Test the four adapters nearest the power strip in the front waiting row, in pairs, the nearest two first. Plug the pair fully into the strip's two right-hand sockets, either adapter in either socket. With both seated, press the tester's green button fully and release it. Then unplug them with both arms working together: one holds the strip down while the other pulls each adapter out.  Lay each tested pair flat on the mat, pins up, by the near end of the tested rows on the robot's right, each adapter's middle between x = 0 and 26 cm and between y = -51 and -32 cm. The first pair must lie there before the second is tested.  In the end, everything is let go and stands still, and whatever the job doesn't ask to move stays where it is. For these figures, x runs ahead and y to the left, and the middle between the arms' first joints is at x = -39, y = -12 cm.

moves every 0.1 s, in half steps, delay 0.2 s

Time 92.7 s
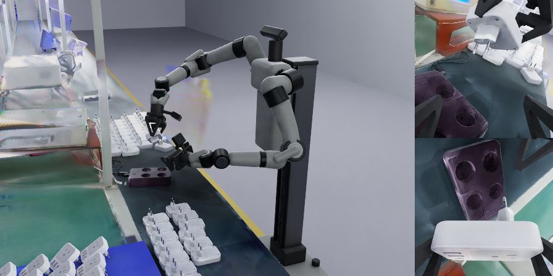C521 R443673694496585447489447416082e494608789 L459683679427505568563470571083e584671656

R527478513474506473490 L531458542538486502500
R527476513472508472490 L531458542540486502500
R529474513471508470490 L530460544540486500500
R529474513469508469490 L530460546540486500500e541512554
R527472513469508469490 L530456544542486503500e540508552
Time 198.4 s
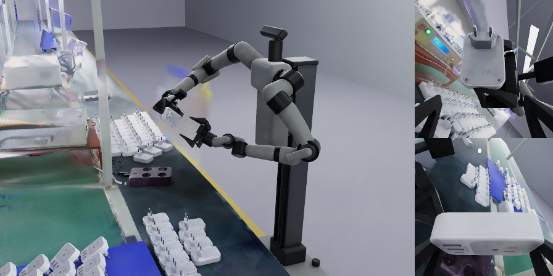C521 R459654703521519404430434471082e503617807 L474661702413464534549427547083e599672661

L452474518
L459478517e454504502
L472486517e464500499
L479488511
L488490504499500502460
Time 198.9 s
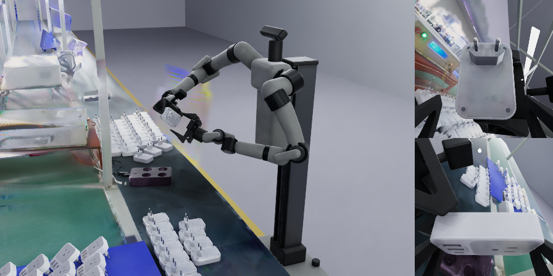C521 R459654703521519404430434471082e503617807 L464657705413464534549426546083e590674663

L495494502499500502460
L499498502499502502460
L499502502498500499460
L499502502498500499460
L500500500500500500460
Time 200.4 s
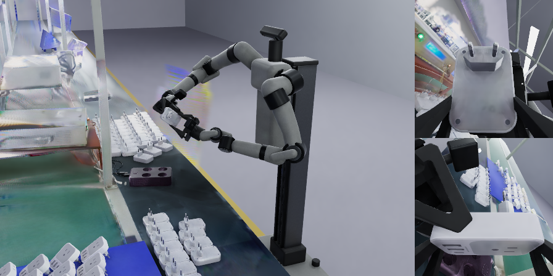C521 R459654704521519404430434472084e503617807 L462656706414463534550427546055e587674663

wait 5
R496502505
R494504510
R484500526
R475498542
R473474548 L499502502
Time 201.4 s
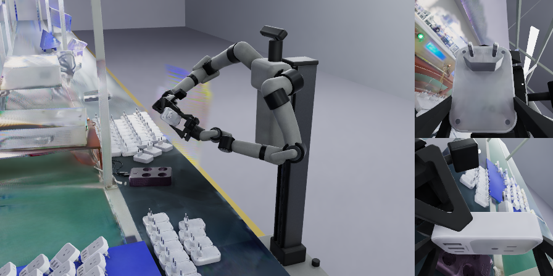C521 R459654705521519404430434472089e503616808 L462656706414463534550427546055e587674663

R478452545
R486456531
R489448524 L499504504494504500490
R495438524 L499508508489508502490
R494432526 L498512512487510501490
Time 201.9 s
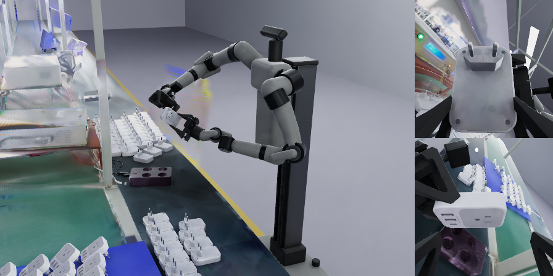C521 R454647715520519404429435473089e505611811 L462656706414463534550427546055e587674662

R494430528 L497516518480514501490
R496430526 L496520522473518503490
R497444520 L497516518478516502490
R497462514 L497520520476518501490
R501472509 L496526528471524504490
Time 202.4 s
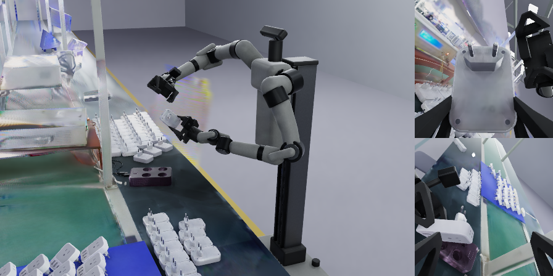C521 R452632721520519404429435473089e508603814 L461660710418469548555434552055e583671658

R501482503 L493528529466526504490
R500488500 L495528530466526504490
R503494497 L495526530466526504490
R503494497 L494528528466524504490
R501496496 L496526528467524502490
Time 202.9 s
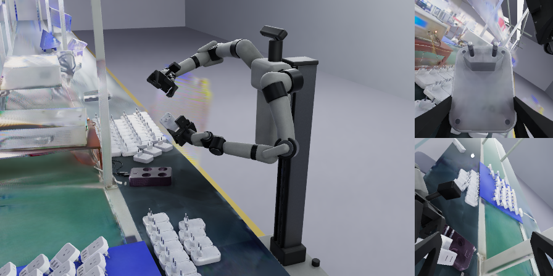C521 R451628723520519404430434473089e510600815 L459667716430482569567450555055e576666652

R501496498 L495526530467526502490
R501496498 L493524529466526504490
R501496498 L491522529466526504490
L493524529467526502490
L493524529469526503490
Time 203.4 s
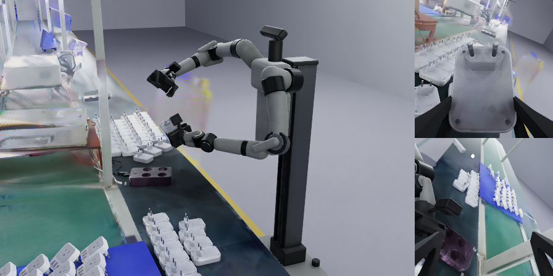C521 R452627723520519404430434472089e510600815 L458675723446504584579468552055e566660648

L493524529468524505490
L495524530466524504490
L495522530467526502490
L492522527469526503490
L492522527469524503490
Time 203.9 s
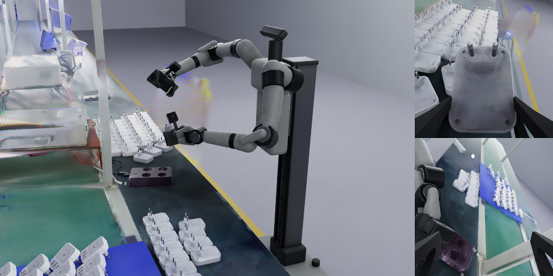C521 R452627723520519404430434472089e510600815 L457683730464529589590484541055e554653649

L493524529467524502490
L493524529467526502490
L491522529466526504490
L493528525471522504490
L495534524473520503490
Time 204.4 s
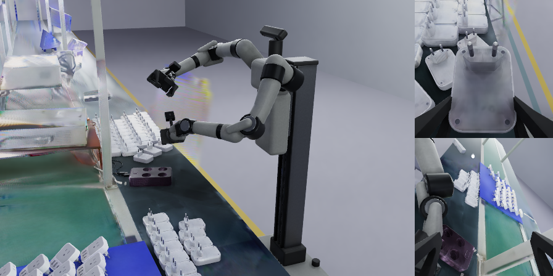C521 R452627723520519404430434472089e510600815 L455691736482553583597496524055e542645653

L499552515483514500490
L500556511494508500490
L502544507
L506540507
L504532506
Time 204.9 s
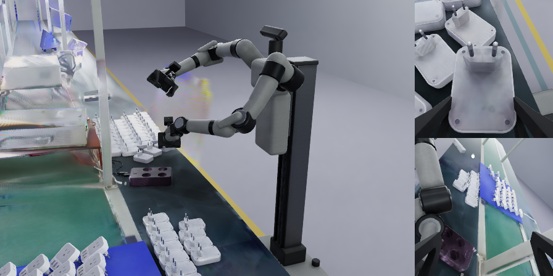C521 R452627723520519404430434472089e510600815 L453702739489566574599501514055e534642660

L504530506
L504526506
L502516505
L500510504
L501508503
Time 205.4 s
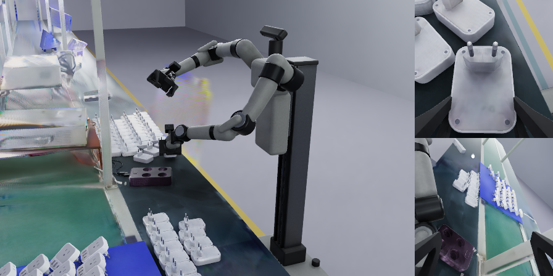C521 R452627723520519404430434472089e510600815 L454710739490567574599500513055e534645664

L501510503
L501510503
L501508503
L501508503
L501508503
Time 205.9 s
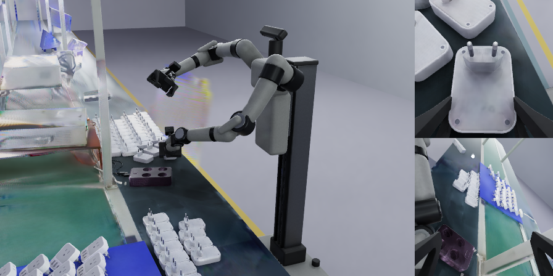C521 R452627723520519404430434472089e510600815 L454713739490567574599500513055e534646665

L501506503
L504504501
L504504500
L504504500
L504504500
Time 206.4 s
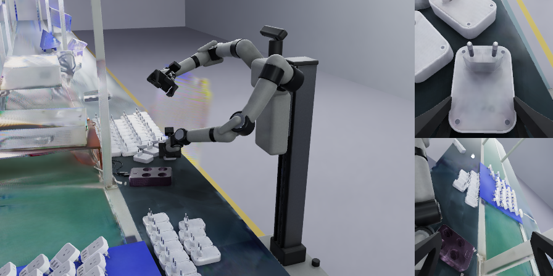C521 R452627723520519404430434472089e510600815 L454713740490566575599501513055e534647666

L504504501
hold
L503504499
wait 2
L501502498498500499515
L501502498498500499515
L500500500498500499514
hold
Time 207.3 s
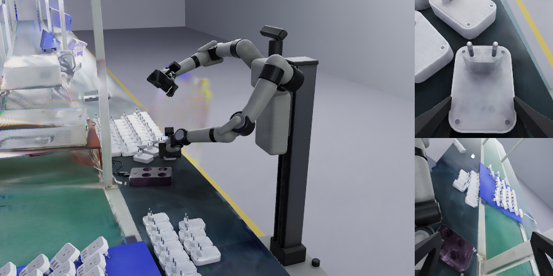C521 R452627723520519404430434472089e510600815 L454713740490566575599501513061e534647666

hold
hold
hold
hold
hold
L501488496
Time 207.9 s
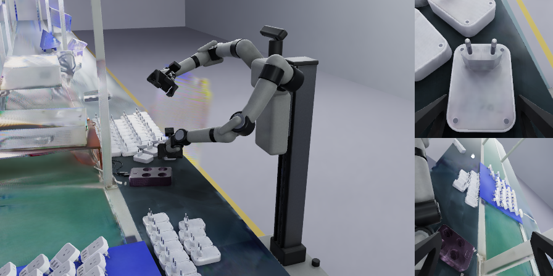C521 R452627723520519404430434472089e510600815 L454714740491566574599500513069e534647665

L500476494
L500448483
L499426468
L508412462499500502521
L519412462499500502521
L539426466497500501513
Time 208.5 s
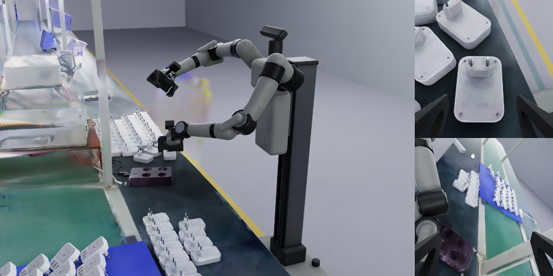C521 R452627723520519404430434472089e510600815 L455702738491565575599500512073e536643659

L548434469
L540454474
L526466478
L512486485
L503496493
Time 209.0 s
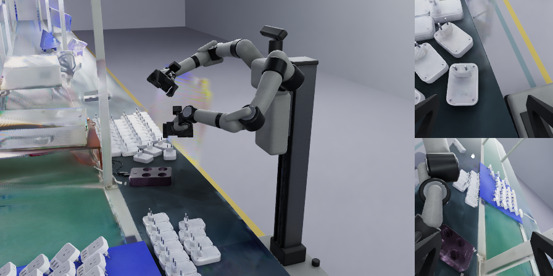C521 R452627723520519404430434472089e510600815 L465685733492566575599500510089e541635647

L497500497
L495500496
L495500496
L497500497
hold
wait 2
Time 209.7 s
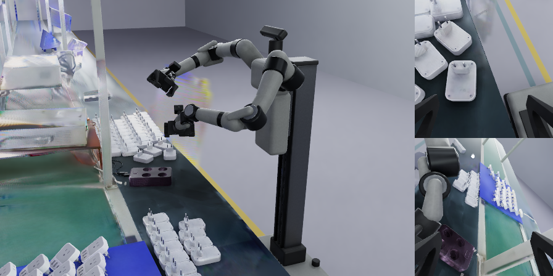C521 R452627723520519404430434472089e510600815 L466684731491566575599500511089e543633645

hold
hold
hold
hold
hold
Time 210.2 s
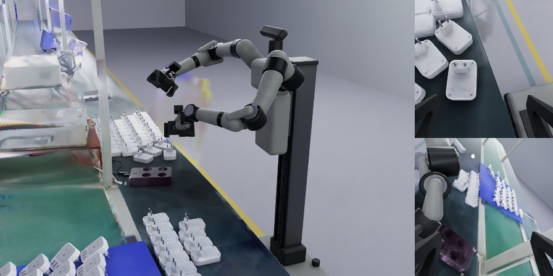C521 R452627723520519404430434472089e510600815 L466684731491566575599500512089e543633645

hold
hold
hold
hold
hold
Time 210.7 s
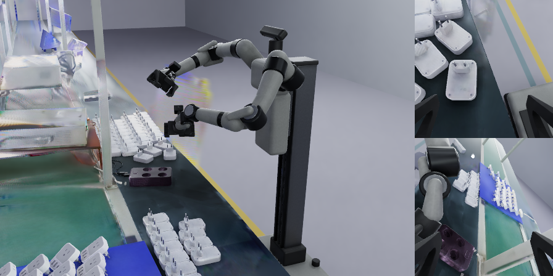C521 R452627723520519404430434472089e510600815 L466684731491566575599500512089e543633645

hold
hold
hold
hold
hold
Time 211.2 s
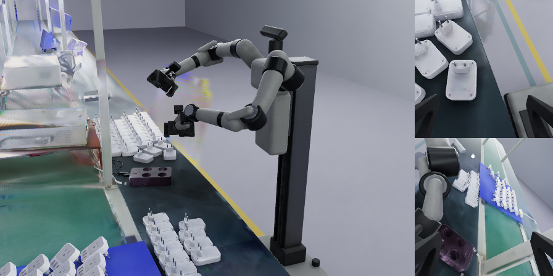C521 R452627723520519404430434472089e510600815 L466684731491566575599500512089e543633645

done
